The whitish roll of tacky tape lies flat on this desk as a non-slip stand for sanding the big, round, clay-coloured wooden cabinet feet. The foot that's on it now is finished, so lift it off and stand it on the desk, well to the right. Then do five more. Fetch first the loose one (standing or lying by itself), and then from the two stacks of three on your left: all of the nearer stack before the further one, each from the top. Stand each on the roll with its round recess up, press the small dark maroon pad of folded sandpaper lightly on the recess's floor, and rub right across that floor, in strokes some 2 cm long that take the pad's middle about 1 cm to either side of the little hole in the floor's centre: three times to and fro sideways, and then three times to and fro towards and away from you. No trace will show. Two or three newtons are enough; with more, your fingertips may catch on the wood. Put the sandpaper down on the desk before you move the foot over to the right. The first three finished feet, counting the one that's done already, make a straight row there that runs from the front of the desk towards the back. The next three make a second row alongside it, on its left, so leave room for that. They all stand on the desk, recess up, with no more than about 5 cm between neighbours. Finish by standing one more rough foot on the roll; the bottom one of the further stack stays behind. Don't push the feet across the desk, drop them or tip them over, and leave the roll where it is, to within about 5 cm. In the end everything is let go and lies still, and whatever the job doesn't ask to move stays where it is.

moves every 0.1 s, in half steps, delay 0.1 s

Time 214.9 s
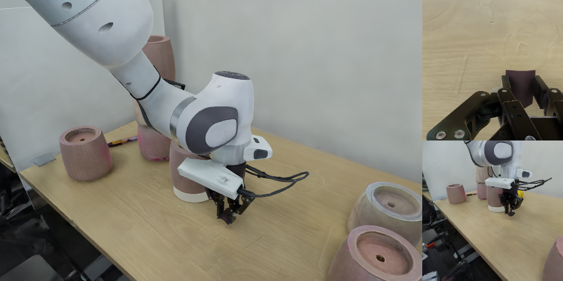C532 R508631369498600493420503560031e438490316

R497518516507498504490
R496516518507498504490
R496512518507498504490
R496512518508498502490
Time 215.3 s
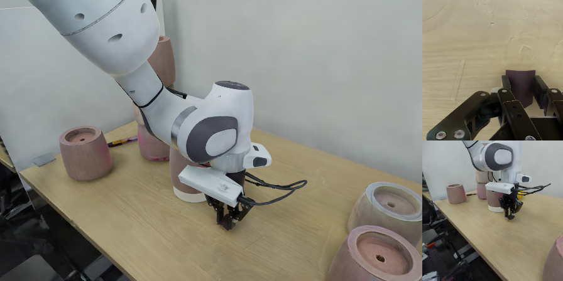C532 R508635369498600492420503560031e440492318

R498512518508498502490
R498508520508498502490
R496510518507498504490
R496510518507498504490
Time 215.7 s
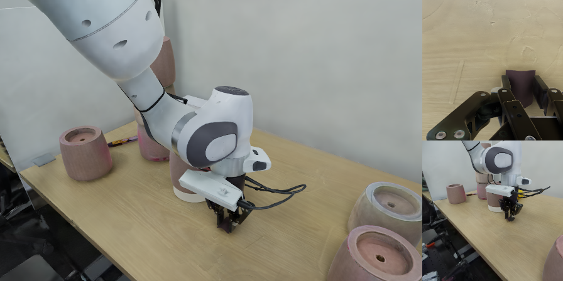C532 R508638369498600492420503560031e441493320

R496506518507498504490
R498500520508498502490
R498496520508500502490
R498494520508500502490
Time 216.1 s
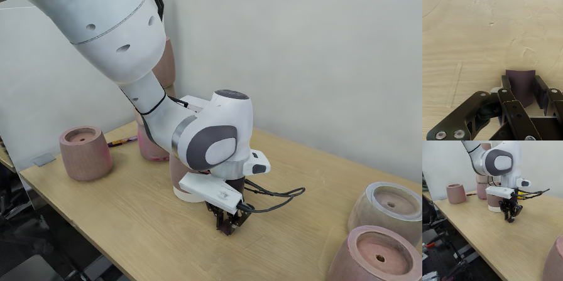C532 R508639369498600492420503560031e442494320

R498494518508500502490
R498494518508500502490
R497494514506498501490
R498496508
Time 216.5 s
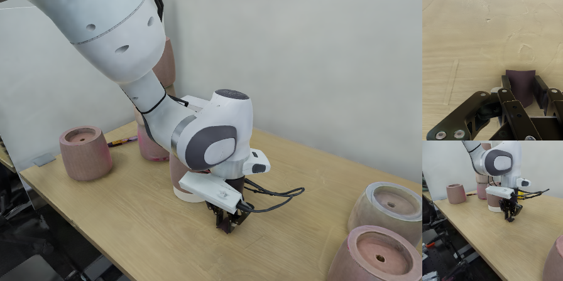C532 R507639370497600494420501560031e442494320

R499496504
hold
hold
hold
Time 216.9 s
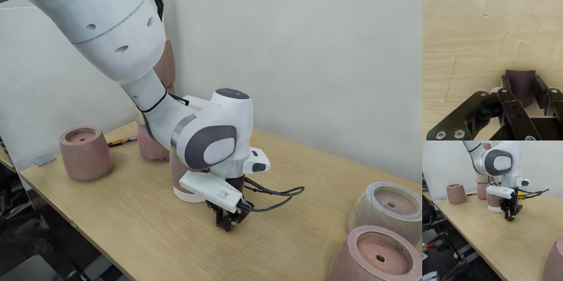C532 R507639371497600496419500559031e442494320

R498498498500500500514
R498500500500500500506
R498498500500500500515
R498498500500500500511
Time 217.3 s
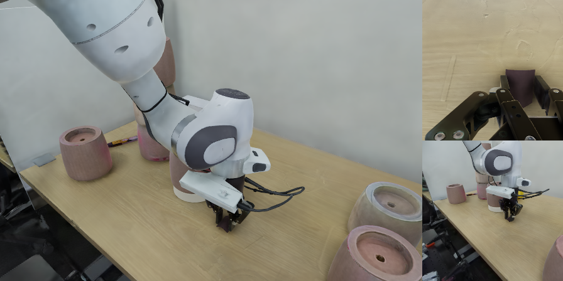C532 R508639371497600496419500559036e442494320

R498480498500500500508
R498460498
R498432498
R497408495
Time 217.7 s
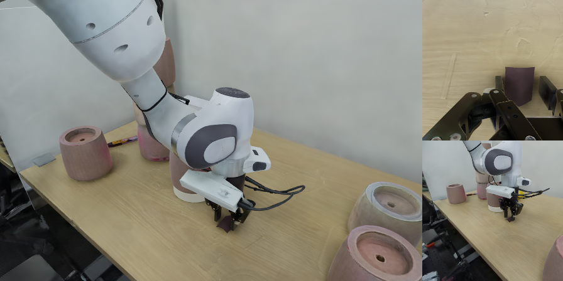C532 R508638372498600496419500559046e441493320

R494390491
R493384486500500500500
R493384482
R494388480
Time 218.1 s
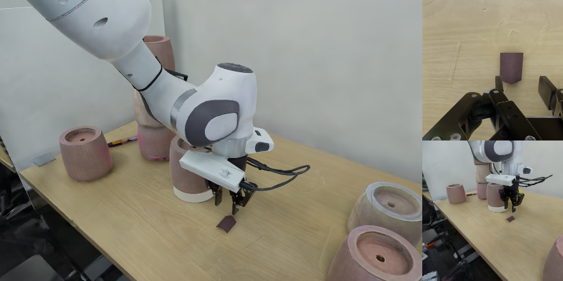C532 R508624374497600499419499559046e436489314

R494392480496500499530
R495394483495500497530
R495398493495500497530
R494402501495500497518
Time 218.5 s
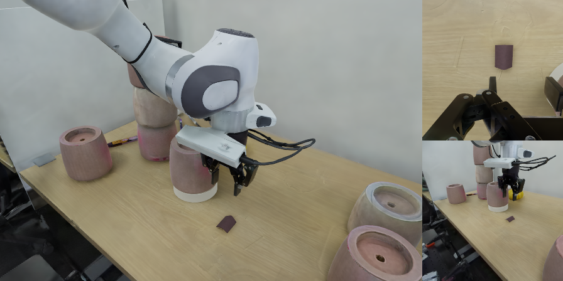C532 R507609375497600501419497559065e430486307

R486412518493502496505
R481422535493502496500
R473442554493504495500
R470458567491504494500
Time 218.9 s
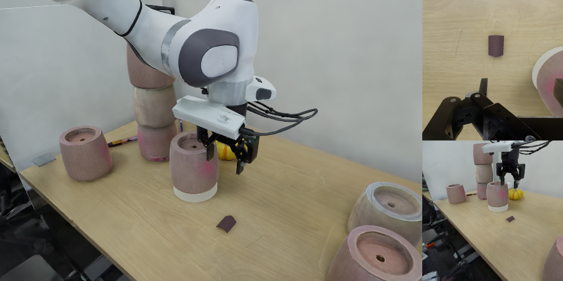C532 R506597379497600503418496558076e426484303

R469476573491504494500
R471488576491504496500
R480508571491506496500
R488522563491506496500
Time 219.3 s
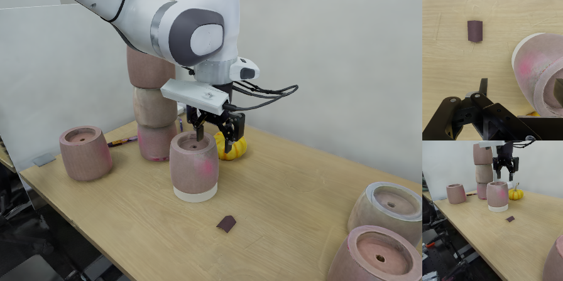C532 R499592391498600504418496557076e425484305

R494530552491506496500
R503536535491506496500
R510538522491506494500
R512536513493506495500
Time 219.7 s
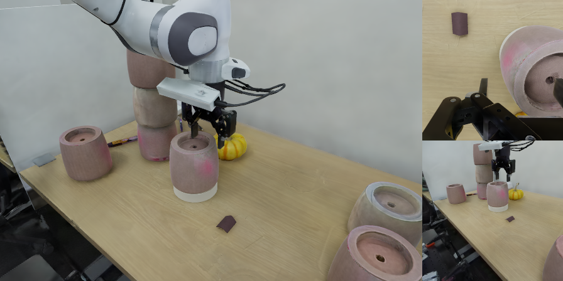C532 R496595399497600503418496557076e428486309

R513532507493506495500
R511528506493506495500
R509520506495506493500
R509520504495506493500
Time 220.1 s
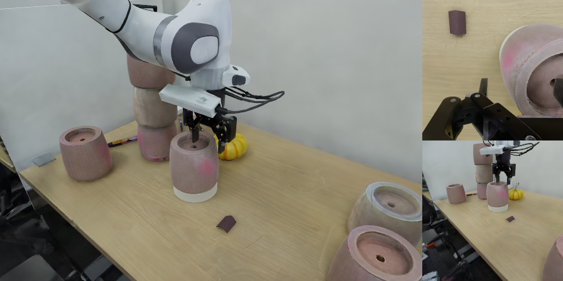C532 R497599400497600502418496557076e429487312

R507520504495506493500
R506524501495506495500
R506522499493506495500
R504518499493506495500
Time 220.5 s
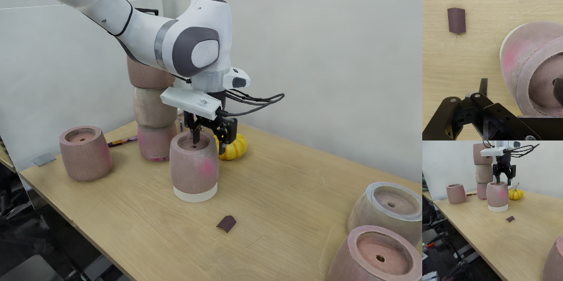C532 R497600400497600503418496557076e430487313

R504514499495506495500
R506510501495506493500
R506508501495506493500
R504508499495506495500
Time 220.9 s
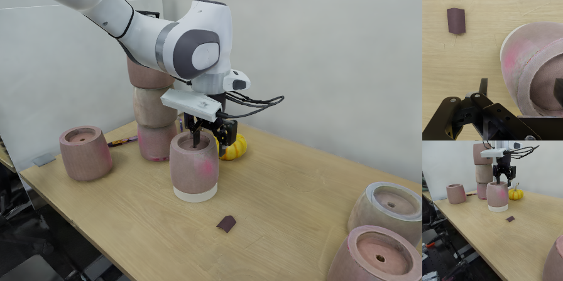C532 R497602400497600502418496558076e430487313

R504508499495504495500
R505506497497502495500
R507504497
R507502495
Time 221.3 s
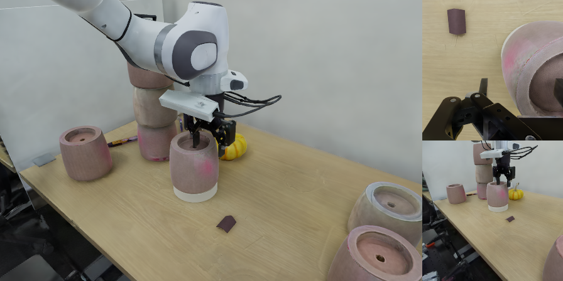C532 R497603401499600501419499559076e430488314

R505500495
R503498496
hold
hold
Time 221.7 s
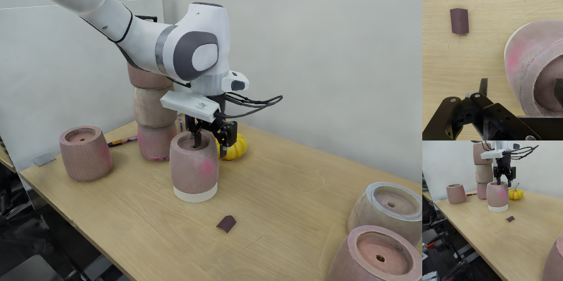C532 R498603400500600500420500559076e430488314

hold
hold
R496498501500500500488
R493498503500500500488
R495498503500500500460
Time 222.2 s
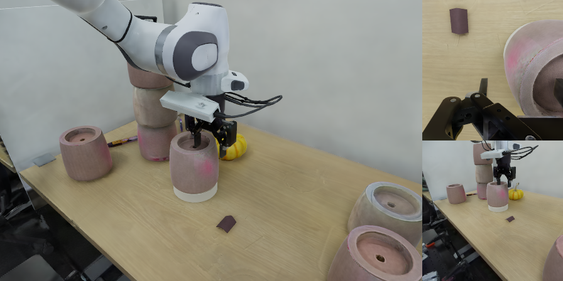C532 R498603400500600500419500559071e430488314

R496498501500500500460
R498498500500502500460
R498498500500502500460
R498498500500502500467
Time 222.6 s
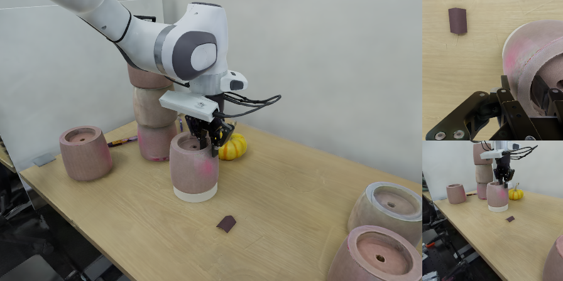C532 R497603401500600500419500559029e430488314

R498498500500500500475
R498498500500500500481
R500498500500500500481
R500490500500500500481
R500480500
R500466500
R500452500
R500452500
R498452500
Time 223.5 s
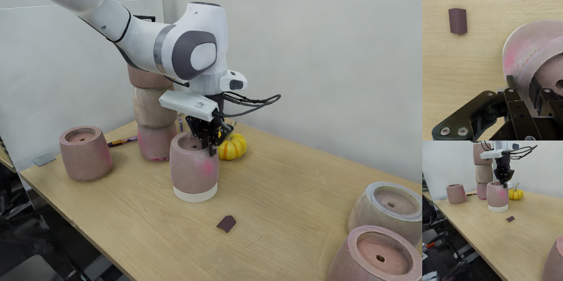C532 R497603401500600500419500559019e430488314

R500454500
R500454502
R498454502
R498454502
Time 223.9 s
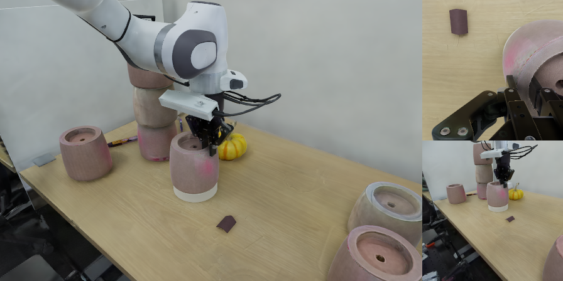C532 R497602400500600499419500559019e430487314

R500458502
R498470500
R498486500
hold
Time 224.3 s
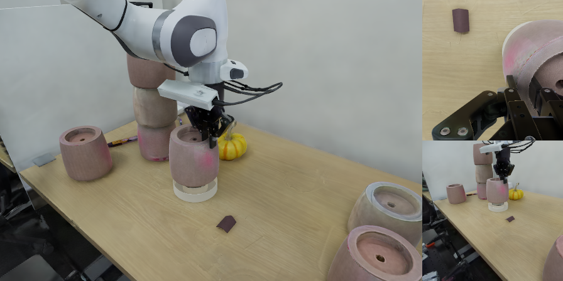C532 R497596401500600500419500559019e429487312

R500510500
R500514500
R500514500
R502512502
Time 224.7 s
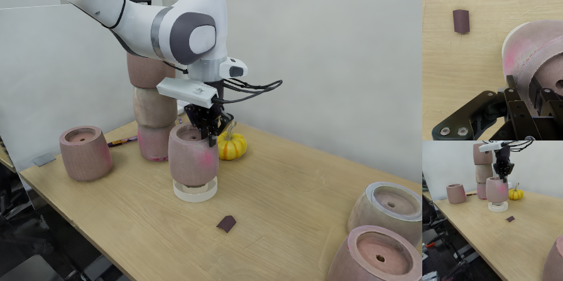C532 R497595400500600500419500559019e428486311

R503510505
R511506488
R518504471
R527502444
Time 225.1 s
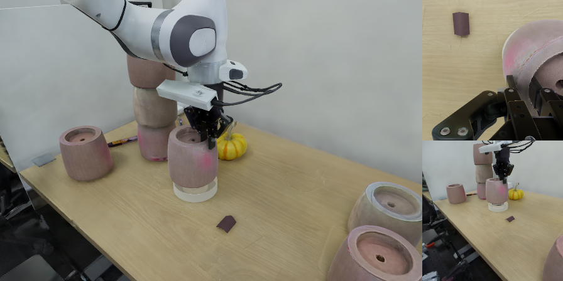C532 R497597399500600499420500559019e429486311

R534498421
R535494407
R531488398504496499490
R527482395504494499490
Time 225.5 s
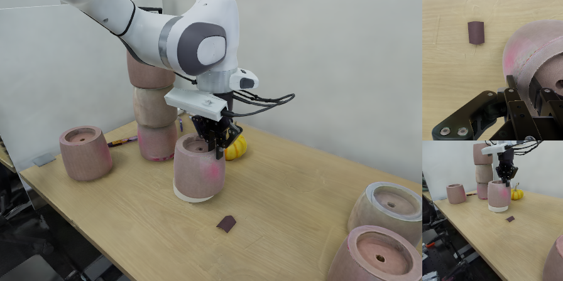C532 R502599390499600498421500561019e429486309

R523482396505494497490
R522482398505494497490
R522484400505494497490
R522484400505494497490
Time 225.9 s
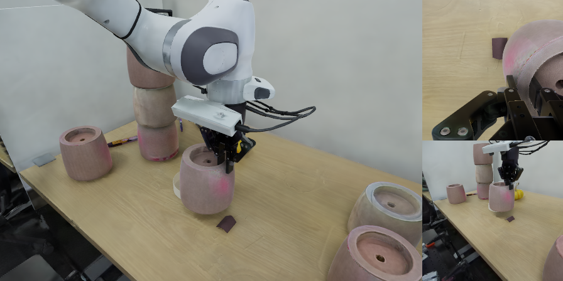C532 R507599378498600498421500562019e427484304

R524486401505492497490
R524486401505492497490
R524486401505492497490
R523486403505494497490
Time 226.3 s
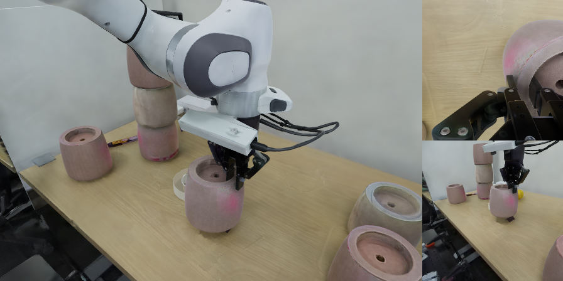C532 R511598364498600498421500562019e425483299

R523486403505494495490
R523486405505494495490
R523486405503494495490
R523484405503492496490
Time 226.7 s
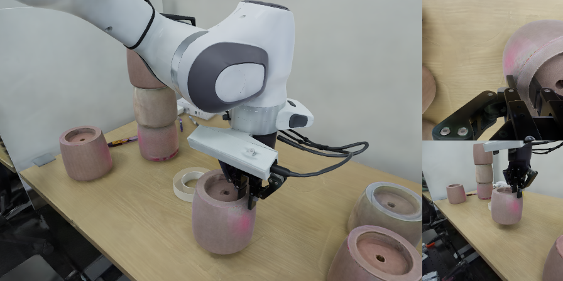C532 R516598350498600498421499562019e424483294

R523484405505492497490
R525486405505492497490
R523486405505494497490
R523488405503494496490
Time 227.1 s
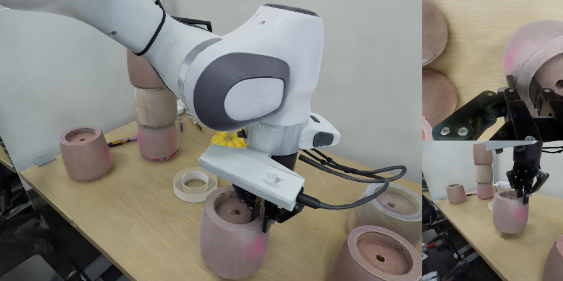C532 R521598334498600499421499562019e423483291

R523490407503494496490
R521496413503492496490
R521502416503492496490
R513502444503492496490
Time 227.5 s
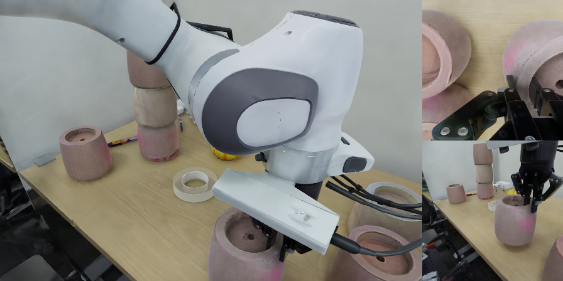C532 R526599320498600499421499562019e423483289

R509516455503494496490
R509524467503494496490
R507524477503494496490
R507530483502494498490
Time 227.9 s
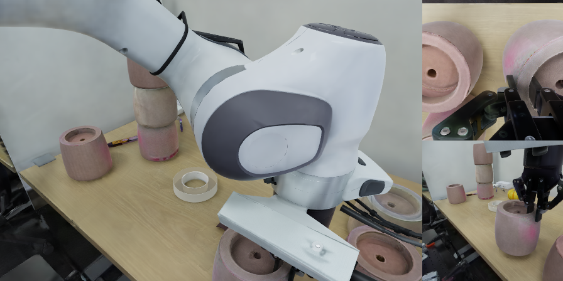C532 R527600314499600499421499562019e423483288

R506532489500494498490
R507532495502494498490
R507526497502494498490
R506522499502494498490
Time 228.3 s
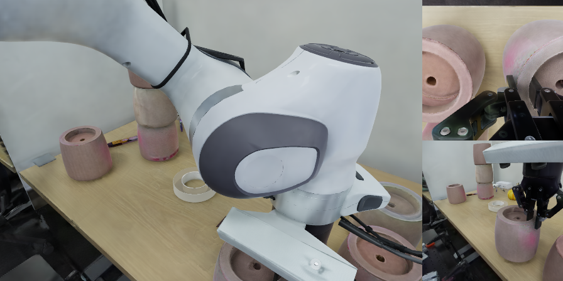C532 R527604312499600499421500561019e425483289

R506520499504494499490
R506520501504494499490
R506516501504496499490
R504516501504496499490
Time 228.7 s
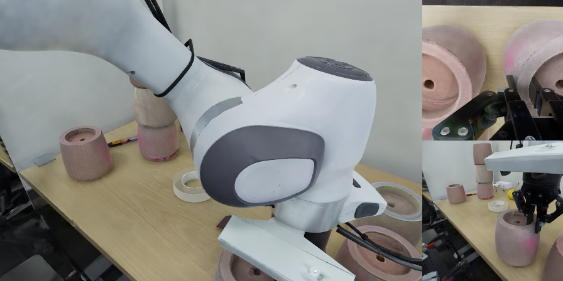C532 R527608312499600498420501561019e427483290

R504516503506496499490
R504512503506496499490
R504508503506496499490
R504506503506496499490
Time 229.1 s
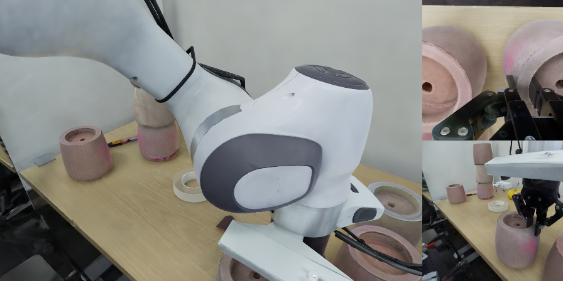C532 R527610311500600497420501560019e428483291

R503504505506496499490
R503504505506496499490
R503504505506498499490
R504504503
hold
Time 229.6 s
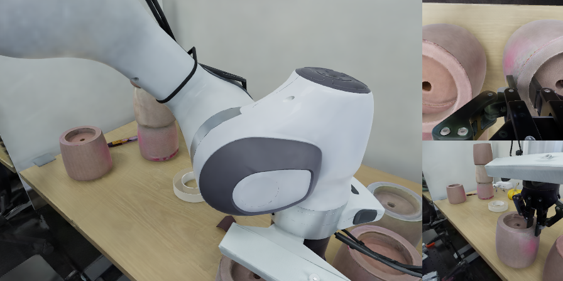C532 R528610312500600498420501560019e428483291

hold
hold
hold
hold
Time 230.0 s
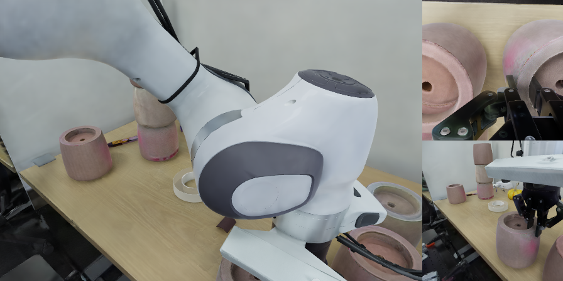C532 R528610311500600500420500560019e428483291

R499500504500500500535
R499500504500500500535
R499500504500500500535
R498500502500500500526
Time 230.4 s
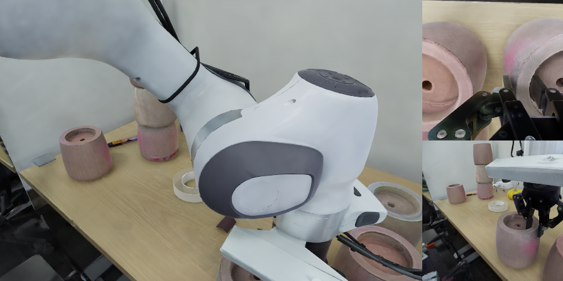C532 R528610312500600500420500560035e428483291

R495484497500500502513
R493466495
R484442501
R472422507
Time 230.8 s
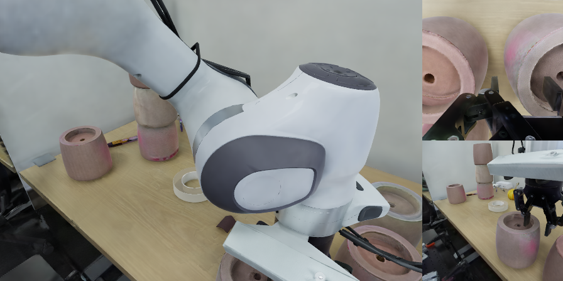C532 R529609313501600501420501559054e428483291

R450428525
R431440537
R419464547493502503500
R409484549491502502500
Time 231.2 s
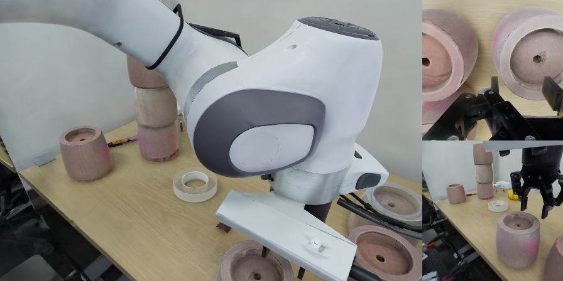C532 R526598318500600504419498559054e421482286

R407498547490502500522
R406504544490502500522
R408504543490502500522
R410502541490504498509
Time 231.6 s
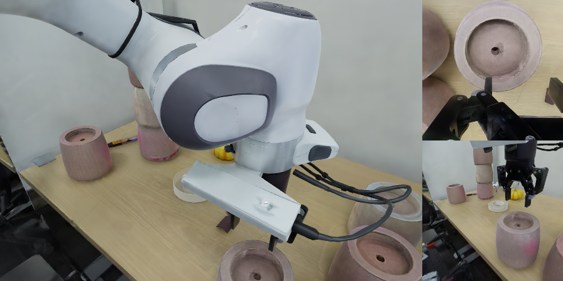C532 R515597329499600504419497558072e415482283

R413502540490504498500
R413502540490504498500
R415502540490504498500
R415502540490504498500
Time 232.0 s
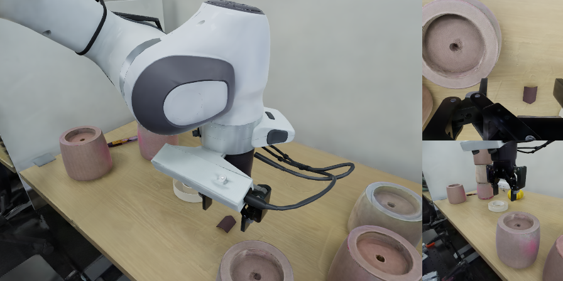C532 R504597339499600504419497558076e410483281

R415502540492504498500
R414502542492504498500
R414502542494504499500
R414502544494504499500
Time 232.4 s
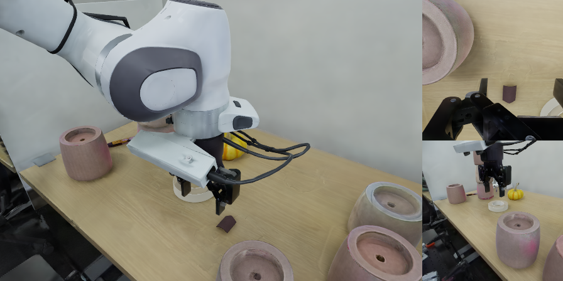C532 R493597349499600502418498557076e407483280

R413502546496506499500
R413502546496506499500
R413502546496506499500
R415504546496506499500
